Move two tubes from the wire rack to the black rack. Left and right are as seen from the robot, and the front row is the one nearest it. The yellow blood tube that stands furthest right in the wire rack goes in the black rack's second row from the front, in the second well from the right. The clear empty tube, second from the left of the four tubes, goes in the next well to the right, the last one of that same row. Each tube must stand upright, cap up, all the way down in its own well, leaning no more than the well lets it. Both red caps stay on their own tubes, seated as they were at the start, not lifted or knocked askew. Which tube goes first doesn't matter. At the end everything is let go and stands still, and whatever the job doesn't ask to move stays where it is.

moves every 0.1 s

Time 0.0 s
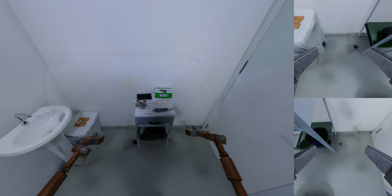C538 R605704383498576565600503499084e611653251 L387708371502572570600499498084e382653236 E500538

R496496497 B500500499
R489496492498499501500 L500501498
R477488484497498500494 L500501498
R468481478496497500494
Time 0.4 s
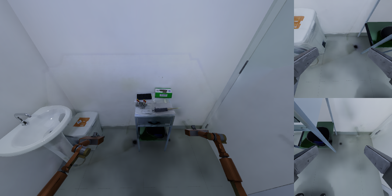C538 R599698380498576565600501502080e608653249 L387708371502572570600499498084e382653236 E500538

R457473472495495500492
R452468468494494500493
R449467466494494500491
R450466466495495500493
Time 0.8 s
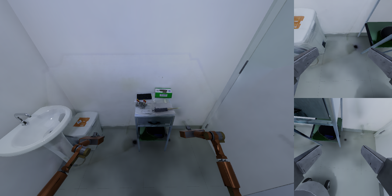C538 R580684366494581559599499512068e601654246 L387708371502572570600499498084e382653236 E500538

R449466467495495500492
R449465467494494499493e485499510
R449465467494494499491e488499516
R451465468495494499493
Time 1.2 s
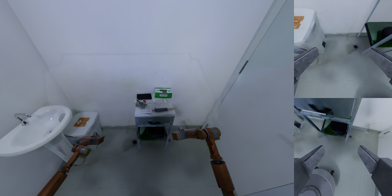C538 R559669352490585552598498521056e593653250 L387708371502572570600499498084e382653236 E500538

R450464469495494500491
R448463468495494500493e476494528
R449463468495494499491e479492535
R451463469495494499493
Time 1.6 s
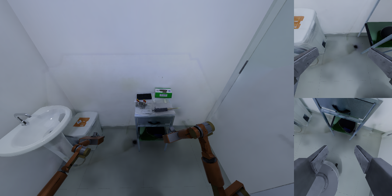C538 R538653339487588545595498531044e582650261 L387708371502572570600499498084e382653236 E500538

R451463469495494499491
R448463467494494499493e463481536
R451466470495494499492e468478539
R455468474496494499494
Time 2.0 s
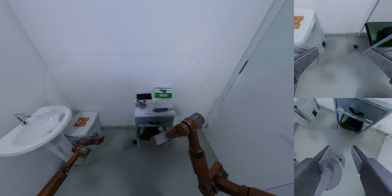C538 R518638326485591538592498540033e568643274 L387708371502572570600499498084e382653236 E500538

R461483485496497500500
R465496496497498500500e486488516
R476505501e500493519
R485506504
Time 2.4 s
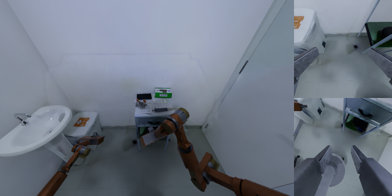C538 R505636324484592535590500543032e561638279 L387708371502572570600499498084e382653236 E500538

R492505502
R497502499e501499504
Re502499504
hold
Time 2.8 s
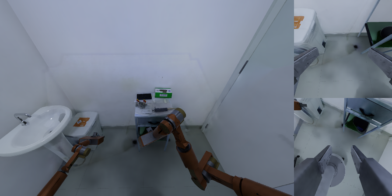C538 R504638325484592535590500543032e562638280 L387708371502572570600499498084e382653236 E500538

hold
hold
B505499501
B510499502
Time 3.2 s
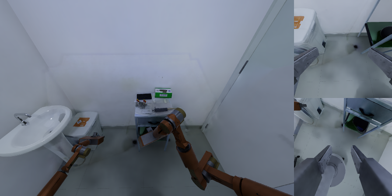C538 R504638325484592535590500543032e562638280 L387708371502572570600499498084e382653236 E500538

B515498503
B518497504
B519497504
B518497504
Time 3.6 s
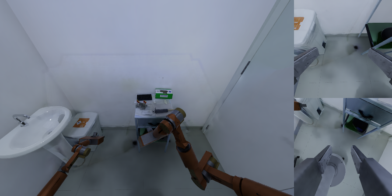C538 R504638325484592535590500543032e562638280 L387708371502572570600499498084e382653236 E500538

B518497504
B518497504
B518496505
B519496505
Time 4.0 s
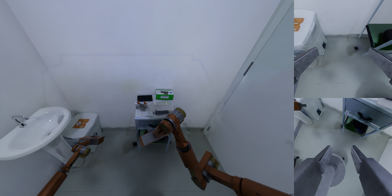C538 R504638325484592535591500543032e562638280 L387708371502572570600499498084e382653236 E500538

B519496504
B519497504
B519497504
B518497505
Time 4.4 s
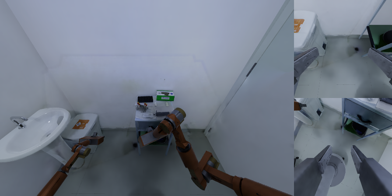C538 R504638325484592535591500543032e562638280 L387708371502572570600499498084e382653236 E500538

B518496505
B518496504
B518496504
B519497504
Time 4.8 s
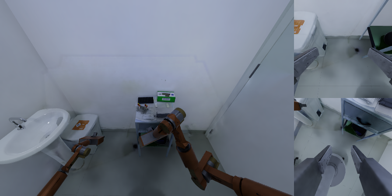C538 R504638325484592535591500543032e562638280 L387708371502572570600499498084e382653236 E500538

B519497504
B519497505
B518497505
B518496504
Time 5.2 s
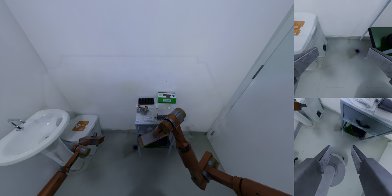C538 R504638325484592535591500543032e562638280 L387708371502572570600499498084e382653236 E500538

B518496504
B518496504
B519497505
B519497505
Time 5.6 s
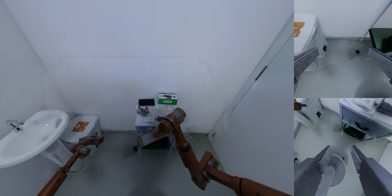C538 R504638325484592535591500543032e562638280 L387708371502572570600499498084e382653236 E500538

B519497504
B518497504
B518496504
B518496504
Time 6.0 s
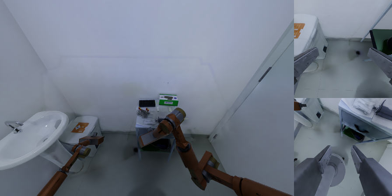C538 R504638325484592535591500543032e562638280 L387708371502572570600499498084e382653236 E500538

B518496505
B519496504
B519497504
B519497505
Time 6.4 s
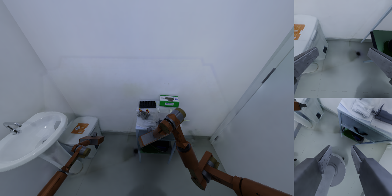C538 R504638325484592535591500543032e562638280 L387708371502572570600499498084e382653236 E500538

B518497505
B518497504
B518496504
B518496504
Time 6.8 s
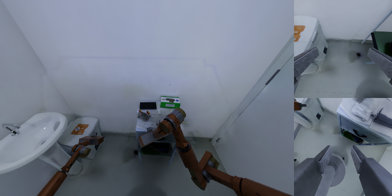C538 R504638325484592535591500543032e562638280 L387708371502572570600499498084e382653236 E500538

B519496504
B519497504
B519497505
B518497505
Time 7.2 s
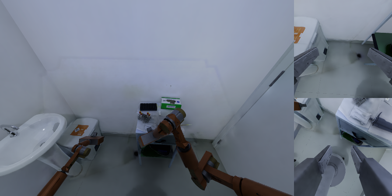C538 R504638325484592535591500543032e562638280 L387708371502572570600499498084e382653236 E500538

B518496504
B518496504
B518496504
B518497504
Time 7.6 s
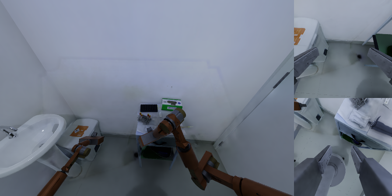C538 R504638325484592535591500543032e562638280 L387708371502572570600499498084e382653236 E500538

B518497504
B518497505
B519497505
B519496505
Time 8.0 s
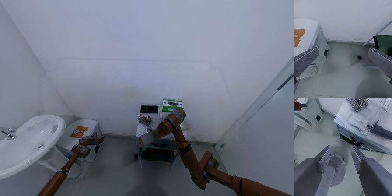C538 R504638325484592535591500543032e562638280 L387708371502572570600499498084e382653236 E500538

B519496504
B519496504
B518497504
B518497504
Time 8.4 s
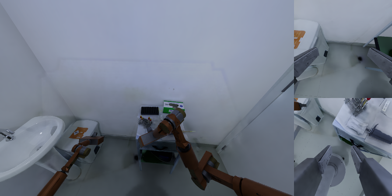C538 R504638325484592535591500543032e562638280 L387708371502572570600499498084e382653236 E500538

B518497505
B518497505
B518496504
B518496504
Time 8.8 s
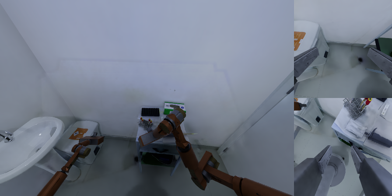C538 R504638325484592535591500543032e562638280 L387708371502572570600499498084e382653236 E500538

B518496504
B519496504
B519497505
B519497505
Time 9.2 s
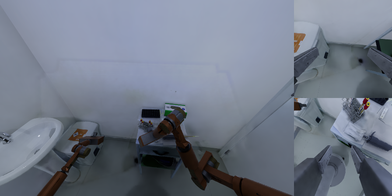C538 R504638325484592535591500543032e562638280 L387708371502572570600499498084e382653236 E500538

B518497504
B518497504
B518497504
B518496504
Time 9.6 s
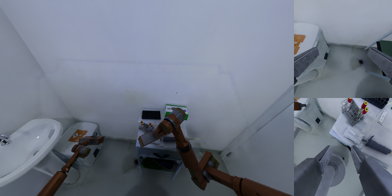C538 R504638325484592535591500543032e562638280 L387708371502572570600499498084e382653236 E500538

B519496505
B519496505
B519497504
B518497504
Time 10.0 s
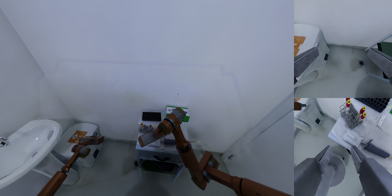C538 R504638325484592535591500543032e562638280 L387708371502572570600499498084e382653236 E500538

B518497504
B518497505
B518497505
B518497504
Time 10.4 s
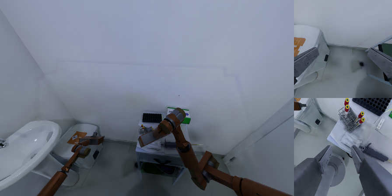C538 R504638325484592535591500543032e562638280 L387708371502572570600499498084e382653236 E500538

B518497504
B519497504
B519497504
B519497505
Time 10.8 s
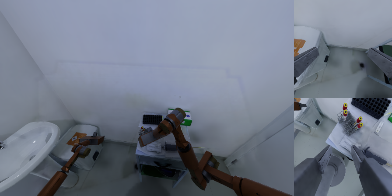C538 R504638325484592535591500542032e562638280 L387708371502572570600499498084e382653236 E500538

B519497505
B518497504
B518497504
B518497504
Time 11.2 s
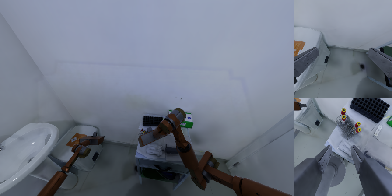C538 R504638325484592535591500542032e562638280 L387708371502572570600499498084e382653236 E500538

B518497504
B518497505
B519498505
B519498505
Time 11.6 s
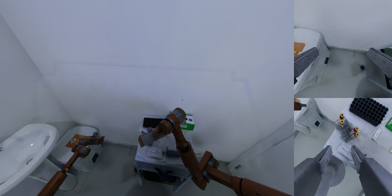C538 R504638325484592535591500542032e562638280 L387708371502572570600499498084e382653236 E500538

B514498503
B509499502
hold
hold
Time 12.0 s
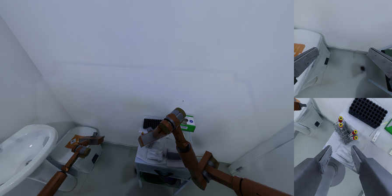C538 R504638325484592535591500542032e562638281 L387708371502572570600499498084e382653236 E500538

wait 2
R497504505501499500500
R494509510501498499500
R488519522501495497500e513498518
R483528532501492497500e516496524
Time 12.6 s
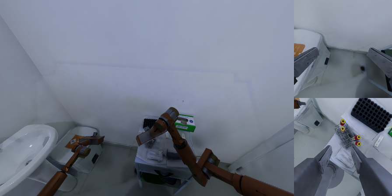C538 R500644331484593534588498547032e564637284 L387708371502572570600499498084e382653236 E500538

R484531535501492497500
R484531532501492496500
R489529522501495497500
R495527512
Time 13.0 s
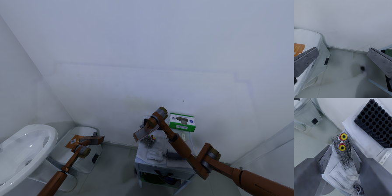C538 R494656343485593535584493554032e568636289 L387708371502572570600499498084e382653236 E500538

R498522506e511503503
R499519504e511502505
R500510503
R500502501
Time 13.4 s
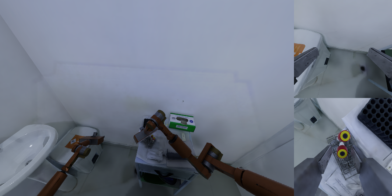C538 R494663344485593534583493555032e571637289 L387708371502572570600499498084e382653236 E500538

hold
hold
R500500500500500500495
R500500500500500500495
R500500499500500500493
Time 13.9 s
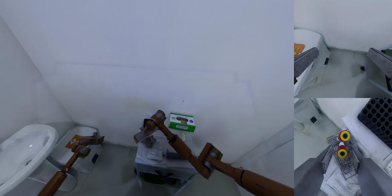C538 R494662344485593534583493555026e571637289 L387708371502572570600499498084e382653236 E500538

R500500500500500500493
R500500500500500500493
R500500500500500500493
R500500500500500500493
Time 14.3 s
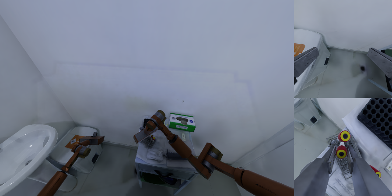C538 R494662344485593534583493555016e571637289 L387708371502572570600499498084e382653236 E500538

R500500500500500500493
R500500500500500500494
R500500500500500500495
R500500500500500500495
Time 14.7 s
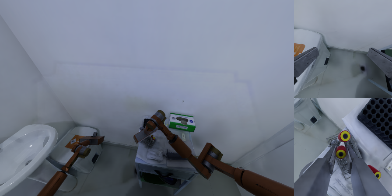C538 R494662344485593534583493555015e570637289 L387708371502572570600499498084e382653236 E500538

R501494499500500500507
R501488498
R501475496
R503464495
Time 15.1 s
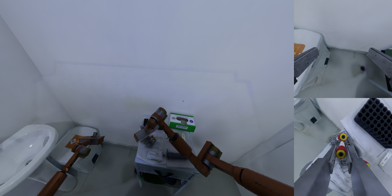C538 R495657343486593534583492555015e570636291 L387708371502572570600499498084e382653236 E500538

R504457494
R504453494
R510464502499499500500
R517476510498498500500
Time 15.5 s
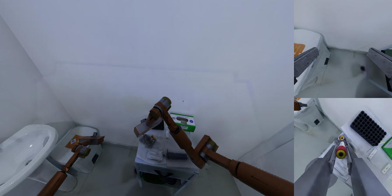C538 R498638342485593533583494556015e566630298 L387708371502572570600499498084e382653236 E500538

R529493523496498499500
R538507533495498498500
R544513539495498498500
R546514540494497498500
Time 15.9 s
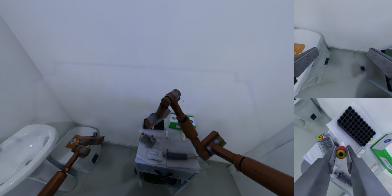C538 R514641355486596525580496560015e577628305 L387708371502572570600499498084e382653236 E500538

R547514541494497498500
R547514541494497498500
R540513535495498498500e519495510
R533512529496499499500e512497506
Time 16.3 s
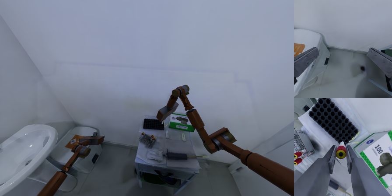C538 R533647372489598517578498563015e588626311 L387708371502572570600499498084e382653236 E500538

R520516517
R511519509499499499500
R504518503
R501515500
